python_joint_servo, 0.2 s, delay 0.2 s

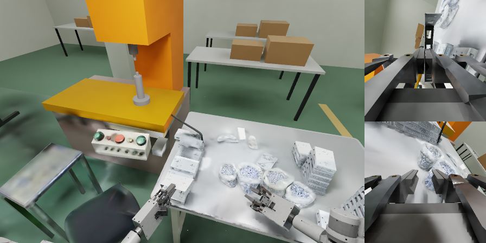R joints 102 -48 -133 -110 -9 43 29, 534 -314 78, 77 34 -55, 62 -60 50, 29. L joints 69 82 -3 -74 74 66 -47, 524 46 136, 85 -51 -12, -25 -21 -94, 2. Torso joints 21. Base. Camera 101 0 828, 79 0 -61, 0 -100 0
right.servo_j([1.772, -0.837, -2.330, -1.921, -0.159, 0.750, 0.511])
right.gripper.move(0.029)
left.servo_j([1.197, 1.431, -0.045, -1.299, 1.288, 1.151, -0.828])
left.gripper.move(0.002)
torso.move(0.021)
base.move(0.000, 0.000, 0.000)

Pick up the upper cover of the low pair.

right.servo_j([1.806, -1.112, -2.097, -1.951, -0.009, 1.475, 0.407])
right.gripper.move(0.030)
left.servo_j([1.279, 1.667, -0.012, -0.872, 1.379, 1.402, -0.746])
left.gripper.move(0.000)
